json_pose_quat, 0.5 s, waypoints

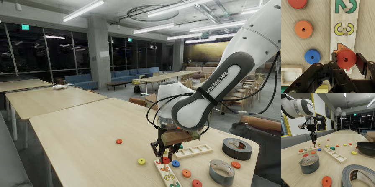R 481 124 67, 0 0 -100, 48 88 0, 36. Camera 195 557 500, 69 -68 -25, -71 -71 -2
{"arm": {"position": [0.481, 0.124, 0.067], "rotation": [0.002, 0.246, 0.969, 0.000], "gripper": 0.036}}

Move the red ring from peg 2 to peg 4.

{"arm": {"position": [0.481, 0.125, 0.056], "rotation": [0.001, 0.247, 0.969, 0.000], "gripper": 0.000}}
